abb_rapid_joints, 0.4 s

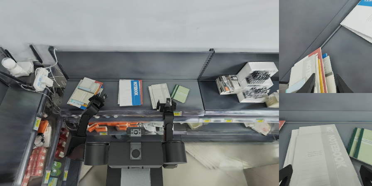R joints -2 5 -3 -120 -5 0 53, 440 -234 88, 93 -1 -36, -1 -100 0, 99. L joints 14 -36 -2 120 16 -29 -60, 450 263 160, 89 -14 -44, -42 -64 -64, 29. Camera -149 4 1238, 50 -3 -87, -1 -100 3
T_ROB_R: MoveAbsJ [-1.6,4.9,-3.2,-119.7,-5.1,-0.4,53.0], vmax, fine, tool0;
T_ROB_R: g_MoveTo 99.4;
T_ROB_L: MoveAbsJ [14.2,-35.9,-2.0,120.5,15.9,-28.9,-60.0], vmax, fine, tool0;
T_ROB_L: g_MoveTo 29.5;

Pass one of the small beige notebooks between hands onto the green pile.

T_ROB_R: MoveAbsJ [-1.9,4.6,-2.9,-119.8,-4.8,-0.5,53.5], vmax, fine, tool0;
T_ROB_R: g_MoveTo 99.3;
T_ROB_L: MoveAbsJ [22.8,-54.7,-6.9,112.0,7.4,-51.2,-37.3], vmax, fine, tool0;
T_ROB_L: g_MoveTo 29.7;
